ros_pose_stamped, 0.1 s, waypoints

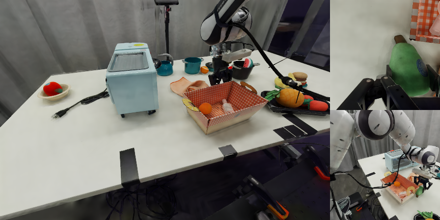R 585 -103 32, -31 -3 -95, -8 100 -1, 51. Camera 147 383 393, 72 -28 -63, -39 -92 -4
pose: {position: {x: 0.5854, y: -0.1033, z: 0.0322}, orientation: {x: 0.041, y: -0.986, z: 0.010, w: 0.159}}
gripper: {position: 0.0514}

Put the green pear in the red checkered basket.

pose: {position: {x: 0.6068, y: -0.1017, z: 0.0973}, orientation: {x: 0.037, y: -0.987, z: 0.008, w: 0.157}}
gripper: {position: 0.0111}
